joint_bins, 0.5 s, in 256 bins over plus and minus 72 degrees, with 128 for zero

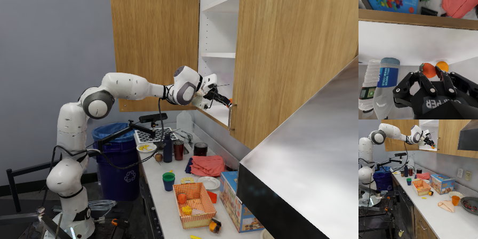R joints 3 10 22 -93 -9 160 6, 739 314 566, 77 33 -54, -39 92 0, 46. Camera 487 -865 841, -1 96 -29, 100 1 0

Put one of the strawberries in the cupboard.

132 140 125 139 125 129 129 39
